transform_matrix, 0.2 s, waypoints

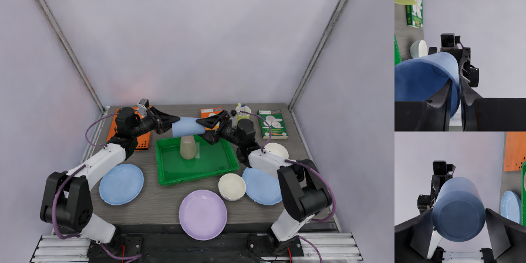R 392 -26 260, 59 81 0, 0 0 -100, 68. L 398 68 300, 58 -81 -6, 1 -8 100, 7. Camera -126 -23 882, 62 1 -78, 0 -100 -2
right matrix: 0.810 -0.005 0.586 0.392 -0.586 0.000 0.810 -0.026 -0.004 -1.000 -0.003 0.260; gripper: 0.068
left matrix: 0.812 0.006 0.583 0.398 0.582 -0.076 -0.810 0.068 0.040 0.997 -0.065 0.300; gripper: 0.007

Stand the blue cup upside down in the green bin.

right matrix: 0.815 0.007 0.580 0.393 -0.580 -0.001 0.815 -0.023 0.006 -1.000 0.003 0.265; gripper: 0.028
left matrix: 0.819 -0.013 0.574 0.398 0.572 -0.079 -0.817 0.068 0.056 0.997 -0.057 0.304; gripper: 0.000
